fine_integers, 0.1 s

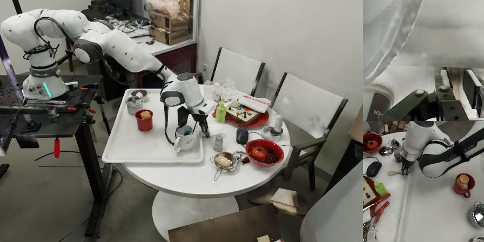R 796 -192 14, 34 0 -94, -2 100 0, 19. Camera 644 -1200 828, 2 81 -59, 100 -2 0
79604,-19188,1442,-221,27947,6,1938

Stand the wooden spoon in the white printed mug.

79533,-19204,1370,-200,27955,1,230
